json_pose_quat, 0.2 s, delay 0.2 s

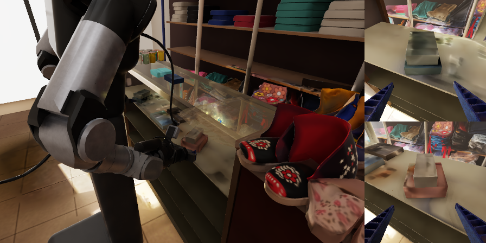R 229 -120 46, 84 43 -33, 46 -89 0, 103. L 248 522 46, 88 33 -35, 36 -93 0, 102. Camera -163 -675 553, 50 72 -49, 82 -57 0
{"right": {"position": [0.229, -0.120, 0.046], "rotation": [0.137, -0.794, -0.193, -0.561], "gripper": 0.103}, "left": {"position": [0.248, 0.522, 0.046], "rotation": [0.103, -0.807, -0.149, -0.562], "gripper": 0.102}}

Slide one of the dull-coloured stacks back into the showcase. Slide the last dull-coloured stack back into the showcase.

{"right": {"position": [0.233, -0.122, 0.041], "rotation": [0.134, -0.794, -0.190, -0.561]}, "left": {"position": [0.250, 0.524, 0.042], "rotation": [0.104, -0.805, -0.153, -0.563], "gripper": 0.103}}
